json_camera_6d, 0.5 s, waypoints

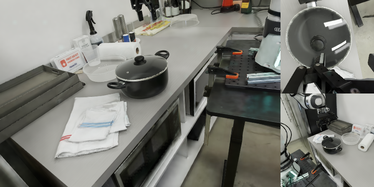R 26 -278 716, 20 82 54, 59 34 -73, 72. Camera 476, -17 -82 -55
{"arm": {"position": [0.026, -0.278, 0.716], "rotation": [0.780, -0.468, 0.416, 0.593, 0.340, -0.730], "gripper": 0.072}}

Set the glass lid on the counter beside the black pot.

{"arm": {"position": [-0.009, -0.203, 0.805], "rotation": [0.639, -0.515, 0.571, 0.749, 0.247, -0.616], "gripper": 0.072}}
